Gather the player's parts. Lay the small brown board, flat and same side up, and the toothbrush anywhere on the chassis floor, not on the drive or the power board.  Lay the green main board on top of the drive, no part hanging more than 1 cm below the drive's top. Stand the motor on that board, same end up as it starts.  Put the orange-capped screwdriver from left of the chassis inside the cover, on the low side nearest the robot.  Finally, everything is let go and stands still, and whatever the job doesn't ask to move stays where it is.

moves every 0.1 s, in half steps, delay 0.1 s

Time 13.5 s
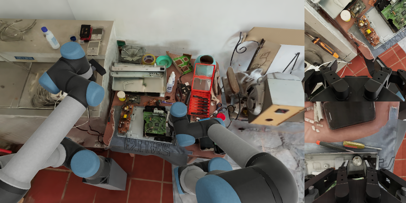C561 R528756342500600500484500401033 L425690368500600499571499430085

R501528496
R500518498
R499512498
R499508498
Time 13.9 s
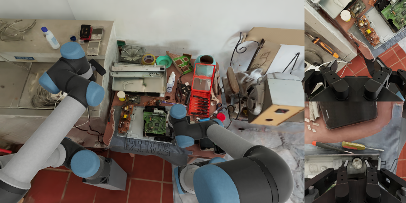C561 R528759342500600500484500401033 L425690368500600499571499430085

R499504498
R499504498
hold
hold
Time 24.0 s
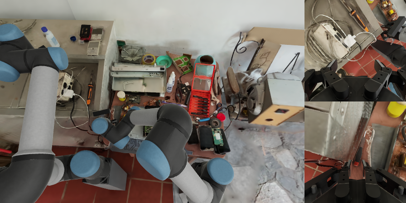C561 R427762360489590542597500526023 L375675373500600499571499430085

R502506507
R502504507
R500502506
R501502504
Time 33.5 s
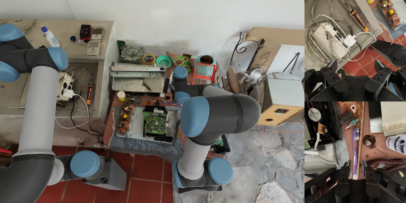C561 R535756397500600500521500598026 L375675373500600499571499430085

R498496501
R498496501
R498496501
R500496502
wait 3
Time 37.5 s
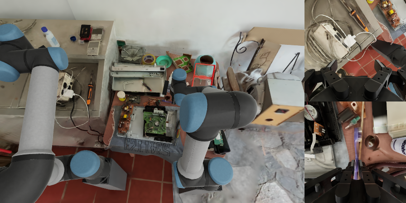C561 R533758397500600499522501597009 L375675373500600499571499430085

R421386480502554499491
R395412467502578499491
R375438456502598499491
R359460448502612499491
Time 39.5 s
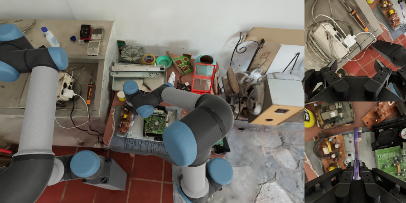C561 R471754372500600500597500474009 L375675373500600499571499430085

hold
hold
hold
hold
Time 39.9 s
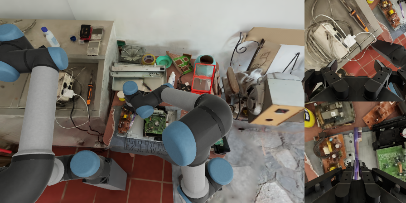C561 R471754372500600500596500474009 L375675373500600499571499430085

hold
R502512500
R504526501
R504536501
R504540499
R504540499
R504536499
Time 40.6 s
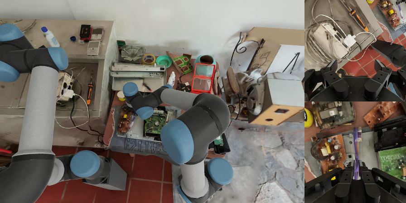C561 R470758372500600500596501474009 L375675373500600499571499430085

R504530499
R504524499
R504516499
R504510499
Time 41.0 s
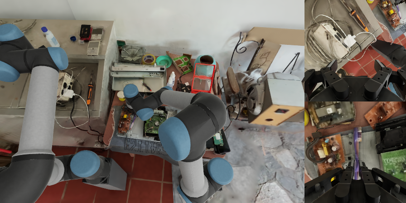C561 R470761372500600500596501474009 L375675373500600499571499430085

R505506497
R505504497
R504504499
R504502499
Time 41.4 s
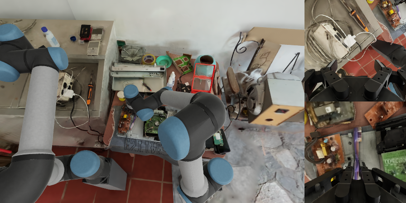C561 R471762372500600500597500474009 L375675373500600499571499430085

hold
hold
hold
hold
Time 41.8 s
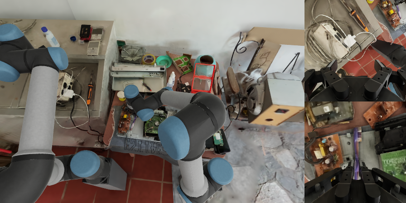C561 R471762372500600500596500474009 L375675373500600499571499430085

hold
R498498500500498500514
R498498500500498500508
R498498500500498500508
R498498501500500500508
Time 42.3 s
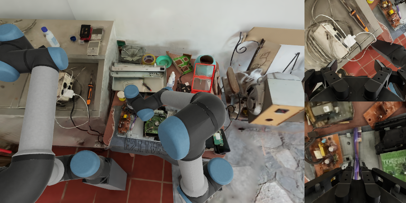C561 R471762372500600500597500474016 L375675373500600499571499430085

R500470502
R501442504
R529426530500482500500
R558420556500462500500
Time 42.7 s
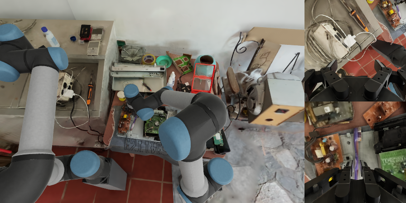C561 R472759372500600499597500475017 L375675373500600499571499430085

R595432588500438500506
R624446614502422500506
R639460626502412500509
R648470633502408500509
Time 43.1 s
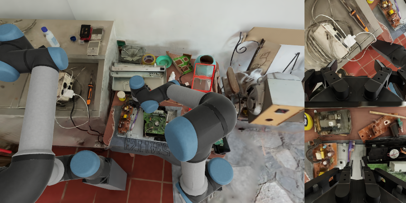C561 R483752382500600499600500501023 L375675373500600499571499430085

R636492615502422500500
R622510595502438500500
R598528568500460500500
R578542549500476500500
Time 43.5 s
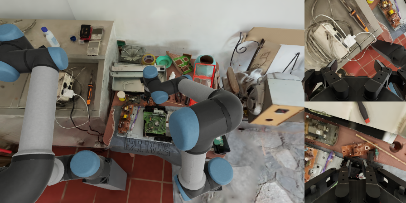C561 R499751395500600500595500532026 L375675373500600499571499430085

R553538528500488500500
R533530515
R519520507
R510512502
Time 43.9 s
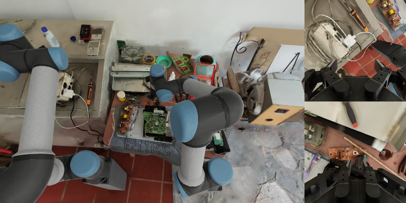C561 R504754399500600500593500537026 L375675373500600499571499430085

R506510500
R504506499
R502504499
hold
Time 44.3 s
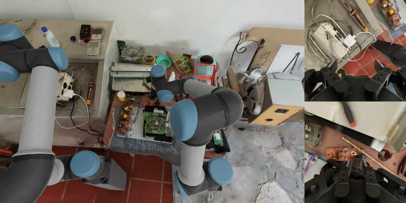C561 R505756399500600500593500537026 L375675373500600499571499430085

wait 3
R499512498
R497526495500498500500
R498534493
R497538495
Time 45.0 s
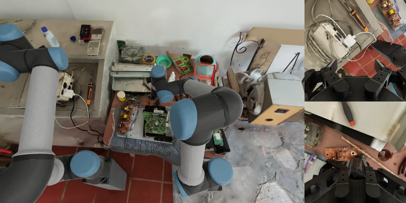C561 R506757399500600500593500537026 L375675373500600499571499430085

R497536495
R497534497
R497528497
R499522498
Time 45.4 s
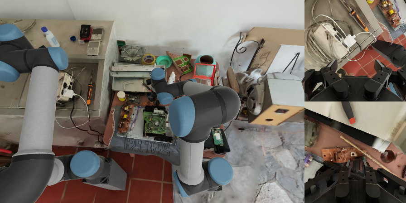C561 R506762398500600500593500537026 L375675373500600499571499430085

R498514500
R498508500
R498504500
hold
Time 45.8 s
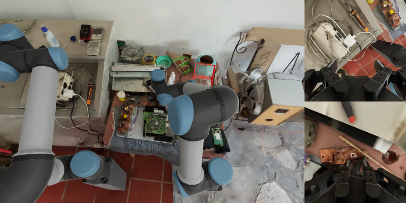C561 R506763398500600500593500537026 L375675373500600499571499430085

hold
hold
R499500498500498500474
R499500498500500500474
R499500498500500500474
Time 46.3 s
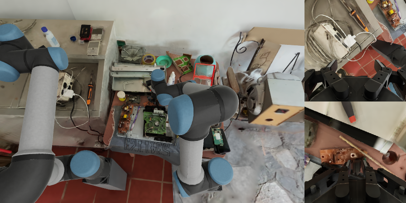C561 R505764398500600500593500537026 L375675373500600499571499430085

hold
R500500500500500500482
R500500498500500500482
R500496500501502496482
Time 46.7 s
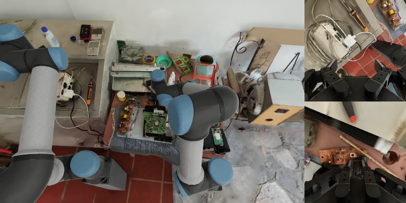C561 R505764398500600500593500537018 L375675373500600499571499430085

R500492502504504493490
R501490504504520491490
R500488508502534490490
R499476510501536494490
R499464510500534500490
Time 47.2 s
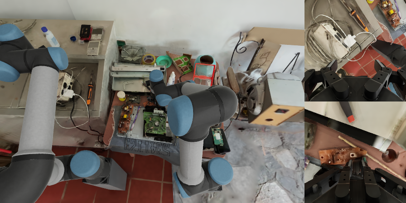C561 R505763398504600501596496529018 L375675373500600499571499430085

R492440506499534506490
R485418500499536510490
R463406476502556509490
R442400450502576507490
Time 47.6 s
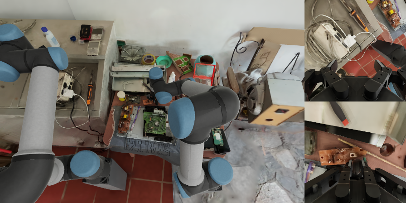C561 R504757398502600499599498515018 L375675373500600499571499430085

R429416428503596505490
R424434410501612502490
R422454393502622500490
R421470381502628500490
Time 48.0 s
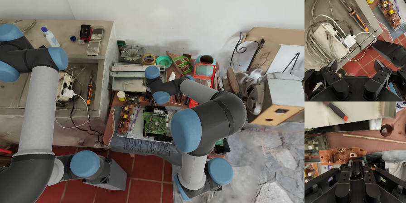C561 R496748388500600499597499475018 L375675373500600499571499430085

R421480371502632500490
R420484366502634500490
R421486362502634500490
R421488362502636500490
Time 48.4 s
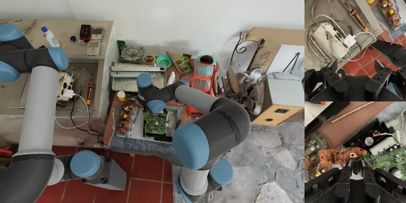C561 R486746373500600499569499428018 L375675373500600499571499430085

R421490362502634500490
R423492365502634500490
R434502378502616500490
R445512391502598500490
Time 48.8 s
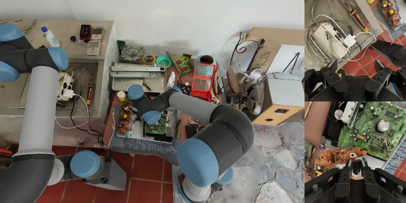C561 R477746356501600499520499402018 L375675373500600499571499430085

R461526412502568500490
R473536429501542502490
R483530452501524502490
R491522471501512502490
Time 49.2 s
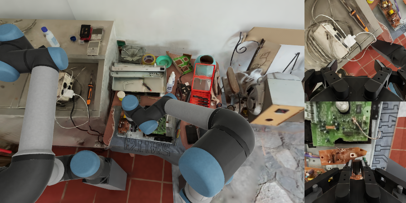C561 R473749346500600500493500400018 L375675373500600499571499430085

R496512484
R498506493
hold
hold
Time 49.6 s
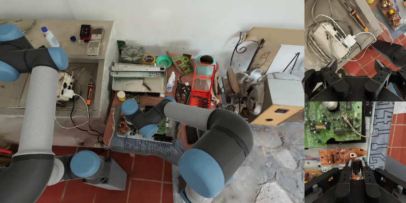C561 R472751344500600500491500400018 L375675373500600499571499430085

hold
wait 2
R500518502
R500538502
R500550500
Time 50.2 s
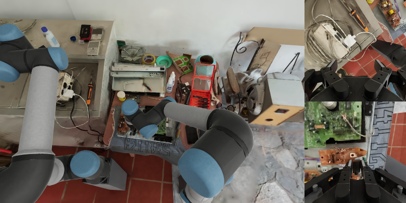C561 R472752344499600500491500400018 L375675373500600499571499430085

R502556500
R502550500
R502542500
R502532500
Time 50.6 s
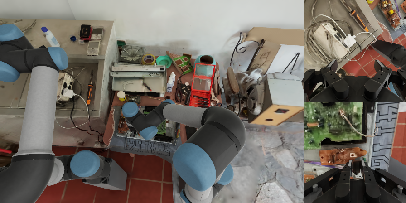C561 R472758344499600500491500400018 L375675373500600499571499430085

R500524500
R500516500
R500510500
R502504500
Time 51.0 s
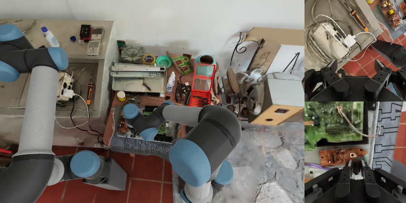C561 R472761344499600500491500400018 L375675373500600499571499430085

R502502500
hold
R500500500499500498514
R500498502500500498510
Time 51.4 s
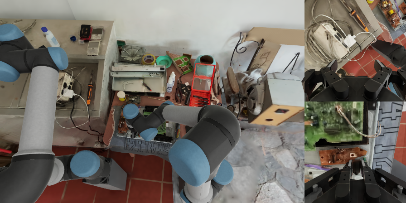C561 R472761344500600500491500400018 L375675373500600499571499430085

R500498502500500498510
R500496502500500500510
R500474502
R500450502
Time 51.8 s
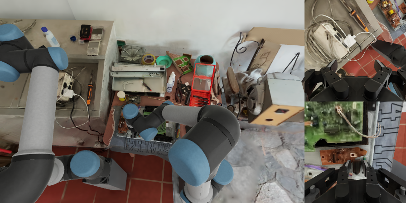C561 R472761343500600500491500400028 L375675373500600499571499430085

R501416504
R504390507
R516368517502500500517
R527352523501500502517
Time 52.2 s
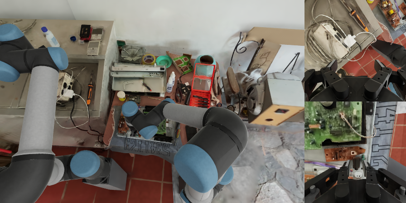C561 R473752344501600500491500400028 L375675373500600499571499430085

R542338531501500502536
R552330538501500502536
R554334540501500502537
R554342540500500500533
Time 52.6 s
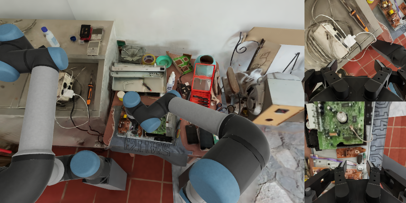C561 R478734347500600500491500400059 L375675373500600499571499430085

R547368535500500500526
R538392528500500500521
R526424519502500500508
R517452513501500502506
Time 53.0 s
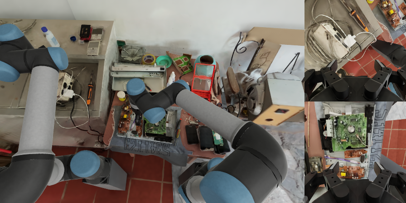C561 R483718351501600499491499400085 L375675373500600499571499430085

R510470509
R505482505
R503488505
R501492502
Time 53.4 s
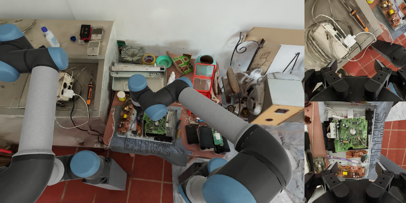C561 R484716352500600499491499400085 L375675373500600499571499430085

R501494502
R500496502
hold
hold
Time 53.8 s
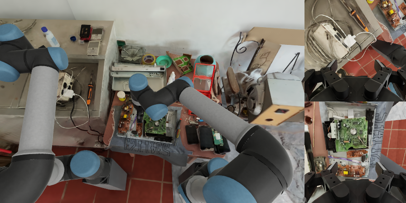C561 R484715352500600500491500400085 L375675373500600499571499430085

hold
hold
hold
hold
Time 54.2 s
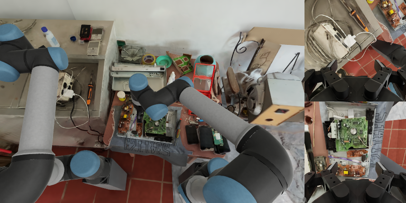C561 R484715352500600500491500400085 L375675373500600499571499430085

hold
hold
hold
hold
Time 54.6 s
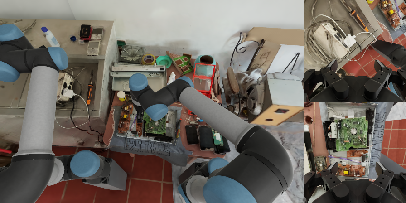C561 R484715352499600500491500400085 L375675373500600499571499430085

hold
hold
hold
hold
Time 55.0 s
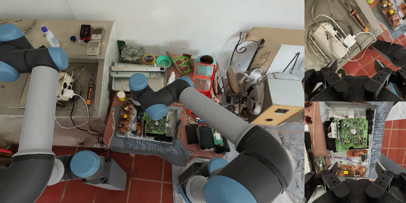C561 R484715352500600500491500400085 L375675373500600499571499430085

done
